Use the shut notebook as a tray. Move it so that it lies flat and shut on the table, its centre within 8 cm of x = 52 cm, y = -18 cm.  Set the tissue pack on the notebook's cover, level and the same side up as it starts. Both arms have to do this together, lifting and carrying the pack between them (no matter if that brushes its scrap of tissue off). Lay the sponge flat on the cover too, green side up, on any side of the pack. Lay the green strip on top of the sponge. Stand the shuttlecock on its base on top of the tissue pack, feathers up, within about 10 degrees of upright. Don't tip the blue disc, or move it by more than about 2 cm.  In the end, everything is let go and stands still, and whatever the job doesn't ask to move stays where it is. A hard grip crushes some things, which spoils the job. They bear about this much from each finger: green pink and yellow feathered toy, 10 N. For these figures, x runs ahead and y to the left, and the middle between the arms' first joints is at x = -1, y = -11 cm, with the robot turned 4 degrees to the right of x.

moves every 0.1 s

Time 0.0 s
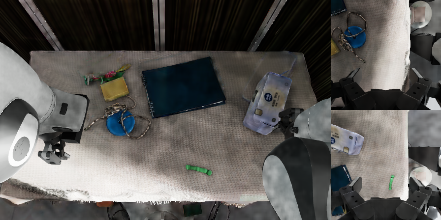C568 R568636284503600504494504400085e557555163 L443642291500600496492496400085e434554176

R498503505500498500466 L500502502
R496506509500495499466 L500503504
R491513520501491499469 L500507509500498500500
R488517527501488498478 L500509513
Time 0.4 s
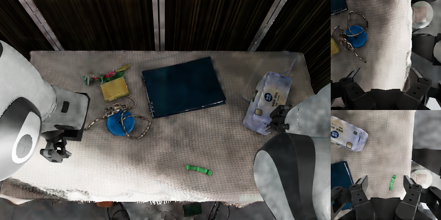C568 R566639289503600506504505400060e558553167 L443643293500600497494497400085e434553178

R491512521501491499487 L501507510500498500500
R492511520501491499500 L501507511500498500500
R491511523502488499500 L501508513500497500500
R488517527501488498500 L501511515
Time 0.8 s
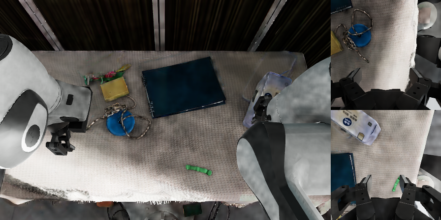C568 R562644298504600508520507402051e560550177 L444647298500600497497497400085e434551184

R488519529500488498500 L502513517500497500500
R489516528501487498500 L502513519501496500500
R489514526501488499500 L501513519500496500500
R489517526501488498500 L501514519500496500500
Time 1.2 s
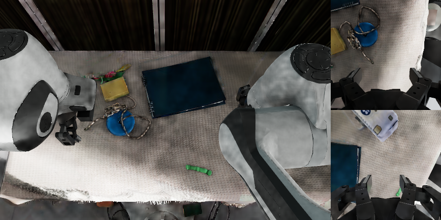C568 R557652309505599510537507408051e560547191 L444652305500600497502497400085e436548194

R488516528501487498500 L502513520500496500500
R488516527501488499500 L502513518500497500500
R488516527501488499500 L502514519500497500500
R489516528502487498500 L501514520500496500500
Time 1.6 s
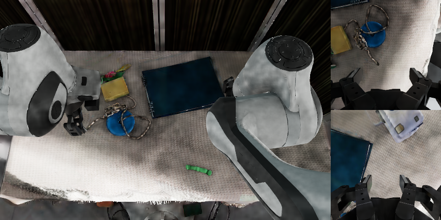C568 R552658320505599513554508416051e559547205 L444658312500600498507498400085e436547204

R488516527502488498500 L501513519500497500500
R488517527501488499500 L501513520500497500500
R488516528501487499500 L501513520501496500500
R488515527501488499500 L501514518500496500500
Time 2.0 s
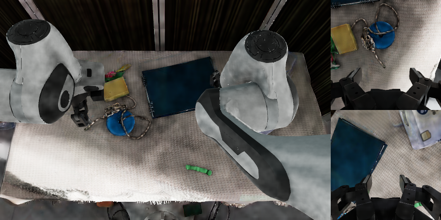C568 R547665331504599515569508428051e558549218 L445663320500600498513498401085e437547215

R488517527501488498500 L501515519500497500500
R488517528501487498500 L501514520500497500500
R488516527501488498500 L501513519500496500500
R488517527501488499500 L501513519500496501500
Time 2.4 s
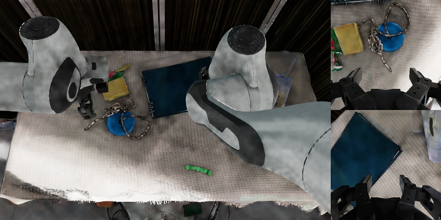C568 R542672341503598518581507442051e557553230 L445669327501600498518498402085e437548225

R488516528502487499500 L501513520500497501500
R488516527501488499500 L501514519500497501500
R488518527501488498500 L501515519500496500500
R488517528501487498500 L501514520501496500500
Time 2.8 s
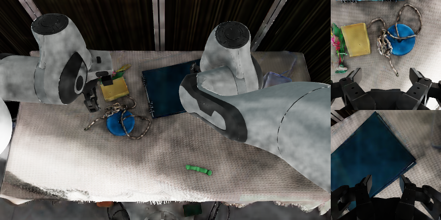C568 R537679352502598520591506459051e555558241 L446675335500600499523499403085e438550235

R488516527501488499500 L501513519500497500500
R489517527501488499500 L501514519500497500500
R488516529502487498500 L500514520500496500500
R488516527501488499500 L500513519500497501500
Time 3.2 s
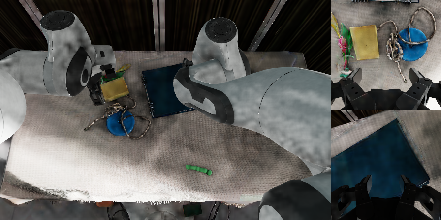C568 R532685363500598522597505476051e554566251 L446680342501600499528499404085e438554244

R488517527501488499500 L500514519500497501500
R489516528501487499500 L502514520501496500500
R488516527501488498500 L501514519500497500500
R487518527501488499500 L501513517500497500500
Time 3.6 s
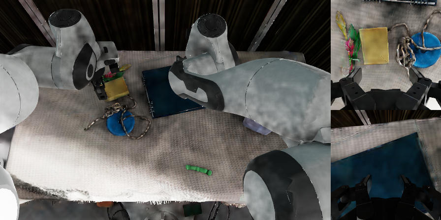C568 R527692374498597524600503495051e554575261 L446686350500600499533499405085e438558252

R488516527501487498500 L501511516500497500500
R488515526501488499500 L501510514500497500500
R493509516500494499500 L501507508
R495507512500495500500 L501504507
